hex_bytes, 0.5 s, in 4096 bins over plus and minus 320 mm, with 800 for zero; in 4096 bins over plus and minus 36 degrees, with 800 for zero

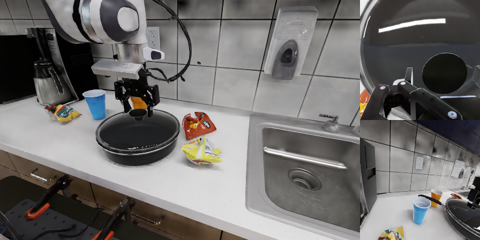R -133 254 523, 0 100 -1, -94 0 34, 84. Camera 370, 1 46 89, 100 -1 0

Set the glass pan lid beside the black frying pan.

7FD8008078038057EAC8A
